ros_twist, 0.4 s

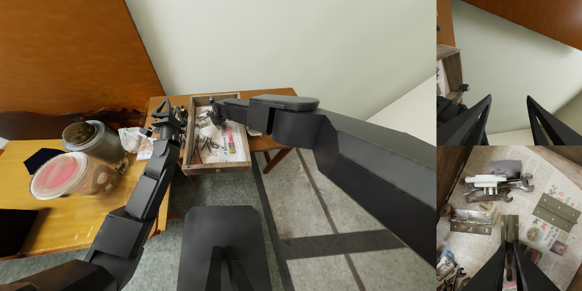R 699 35 26, 29 19 -94, 52 -86 -1, 13. L 563 195 267, 97 2 24, -24 24 94, 58. Base. Camera 214 27 574, 51 0 -86, -1 -100 -1

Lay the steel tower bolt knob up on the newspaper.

right_twist: {linear: {x: 0.011, y: 0.005, z: -0.007}, angular: {x: 0.01, y: -0.03, z: 0.00}}
right_gripper: {position: 0.000}
left_twist: {linear: {x: 0.000, y: 0.000, z: 0.000}, angular: {x: 0.00, y: 0.00, z: 0.00}}
left_gripper: {position: 0.060}
cmd_vel: {linear: {x: 0.000, y: 0.000}, angular: {z: 0.000}}
